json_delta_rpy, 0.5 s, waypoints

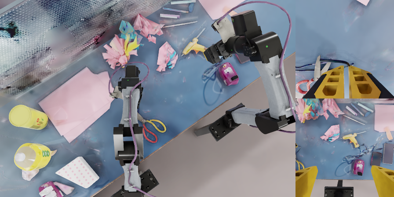R 277 -311 317, 47 1 -88, 1 -100 0, 93. L 333 47 32, -6 3 -100, 64 -76 -6, 4. Camera 116 125 1167, 17 -12 -98, -57 -82 0

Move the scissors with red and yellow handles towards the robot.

{"left": {"position": {"x": 17.2, "y": 0.3, "z": -8.0}, "rotation": {"roll": -1.4, "pitch": -2.0, "yaw": -0.6}, "grip": 0.03}}
